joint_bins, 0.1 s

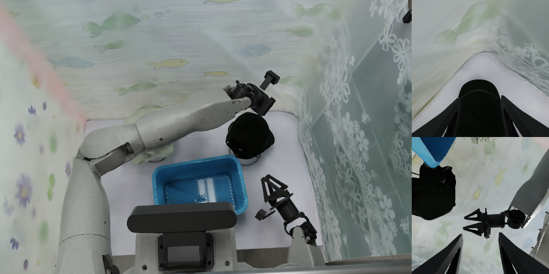R joints 47 -12 -17 127 110 22 -31, 339 -254 293, 86 50 8, -34 45 82, 46. L joints 68 10 -80 -82 100 50 -33, 609 -268 336, 31 -51 -80, -75 -65 12, 51. Camera 70 -33 1408, 36 -2 -93, -4 -100 0

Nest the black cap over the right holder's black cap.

128 128 128 128 128 128 128 134 128 128 128 128 129 129 127 148
